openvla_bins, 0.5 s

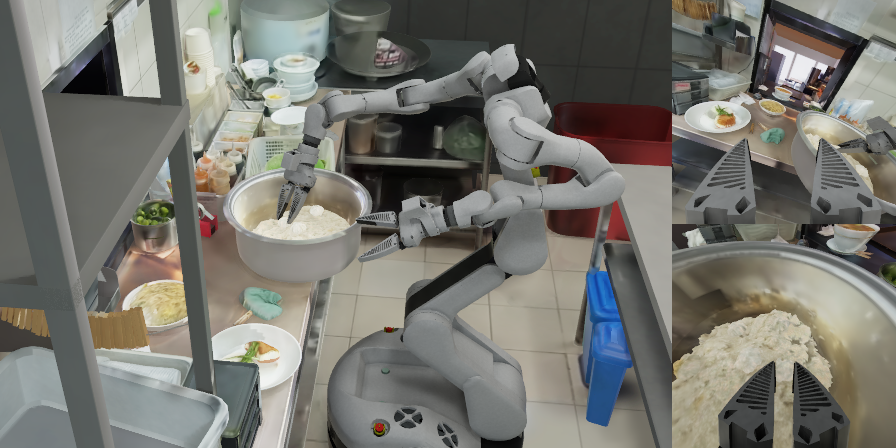R -160 -20 2634, -32 94 7, -81 -31 49, 31. L 67 42 2259, -93 25 28, -2 -78 62, 119. Base. Camera 1491, 0 -84 -54

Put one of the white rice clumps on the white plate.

130 110 116 129 128 127 65 128 128 128 128 128 128 253 128 128 128
